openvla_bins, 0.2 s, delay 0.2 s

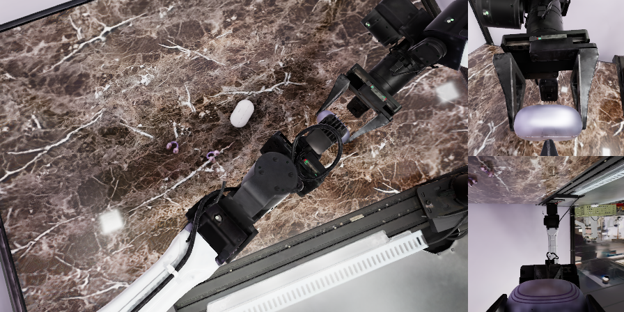R 176 -54 593, -70 68 22, 66 74 -16, 65. L 146 -31 575, 70 -54 46, 66 75 -12, 0. Camera 766, 0 -18 -98

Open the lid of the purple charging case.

128 128 129 128 128 128 161 131 125 129 128 128 128 0
